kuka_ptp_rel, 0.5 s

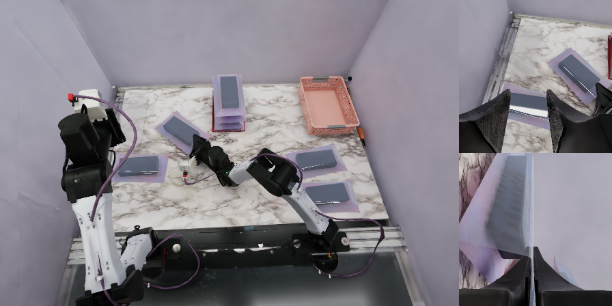R joints 51 141 78 59 4 -91, 427 158 66, 67 74 -8, 5 6 100, 2. L joints 12 54 77 -39 1 0, 284 363 369, 94 18 -30, 18 -98 0, 41. Camera -148 45 959, 49 -3 -87, -4 -100 1

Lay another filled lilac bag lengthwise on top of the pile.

R: PTP_REL {A1 0.02, A2 -3.83, A3 0.37, A4 -4.35, A5 -0.22, A6 -0.07}
R: GRIP(0.0)
L: PTP_REL {A1 0.00, A2 0.00, A3 0.00, A4 0.14, A5 0.00, A6 0.00}
L: GRIP(42.6)
